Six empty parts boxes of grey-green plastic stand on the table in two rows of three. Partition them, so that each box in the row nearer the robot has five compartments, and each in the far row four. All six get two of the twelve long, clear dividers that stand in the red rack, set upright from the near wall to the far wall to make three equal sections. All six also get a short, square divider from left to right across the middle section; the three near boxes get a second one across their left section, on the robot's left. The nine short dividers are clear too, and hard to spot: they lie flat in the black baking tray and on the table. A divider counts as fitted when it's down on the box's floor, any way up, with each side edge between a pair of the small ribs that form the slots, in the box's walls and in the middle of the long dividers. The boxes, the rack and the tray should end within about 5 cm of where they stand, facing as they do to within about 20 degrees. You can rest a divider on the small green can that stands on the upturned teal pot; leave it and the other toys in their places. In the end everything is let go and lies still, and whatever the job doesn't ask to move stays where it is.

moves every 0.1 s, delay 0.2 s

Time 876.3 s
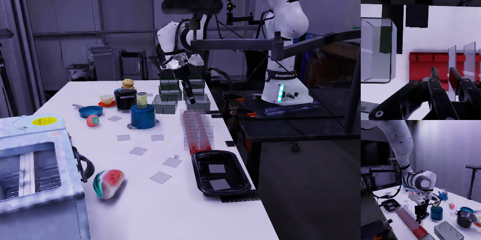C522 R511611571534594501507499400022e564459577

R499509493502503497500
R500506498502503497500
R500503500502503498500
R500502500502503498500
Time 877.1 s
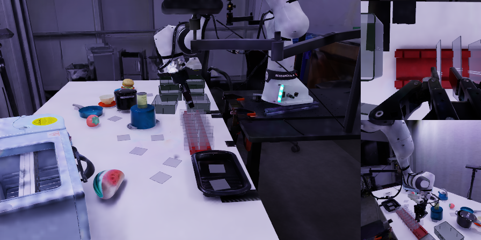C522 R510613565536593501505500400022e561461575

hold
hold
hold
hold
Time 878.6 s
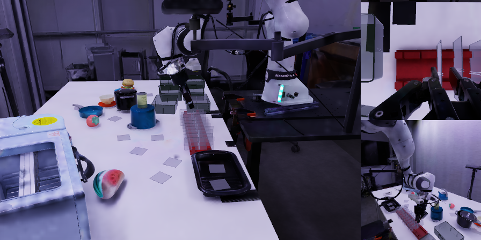C522 R510614566537593502505500400022e560462575

R497515500
R497514500
R497515500
R497515500
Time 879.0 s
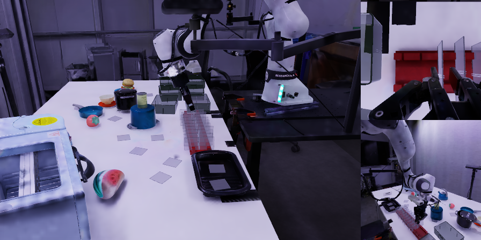C522 R511617566538593502505500400022e558463575

R497514500
R497511500
R496508499
R495506499
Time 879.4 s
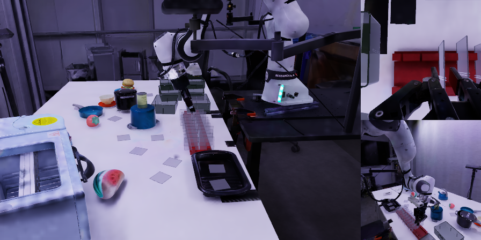C522 R511620566538592502505500400022e556464575

R495505499
R495505500
R496505500
R497504500
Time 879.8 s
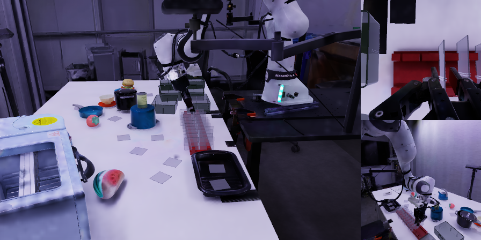C522 R511620566538592502505500400022e556465575

R499503500
hold
hold
hold
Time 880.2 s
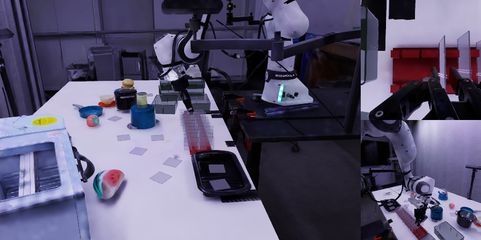C522 R510622566536593502505500400022e555465575

R501499500500500500478
R501499500500500500478
R501499500500500500481
R501499500500500500490
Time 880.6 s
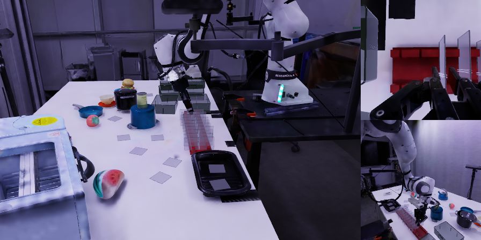C522 R510622566536593502505500400015e555465575

R501499500500500500493
R501499500500500500493
R501499500500500500493
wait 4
R501494500
R501489500
R501483500
R501478500
R502468501
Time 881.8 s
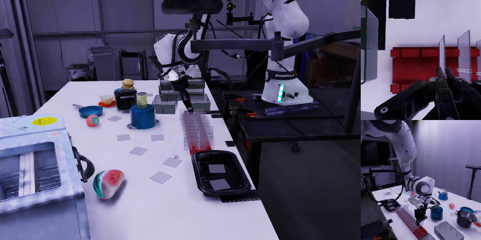C522 R510621565536593502505500400008e556465575

R503460502
R495457515500501500493
R488457527500503501493
R476468546500504503493
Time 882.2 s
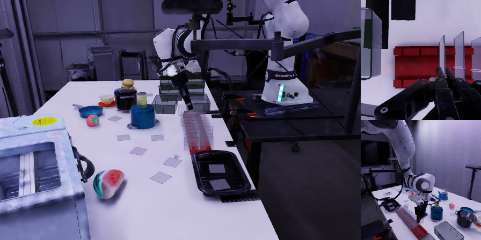C522 R509615565535594502505500400008e559462576

R467479561500504503493
R459489572500504504493
R453495576500505504493
R451499574500505504493
